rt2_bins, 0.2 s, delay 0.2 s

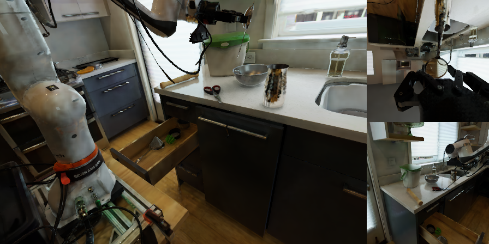R 594 -267 329, 25 -94 -24, 96 27 -3, 76. Camera -81 -571 368, 60 62 -50, 66 -74 -13

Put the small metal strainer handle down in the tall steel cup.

0 137 109 134 120 122 124 152
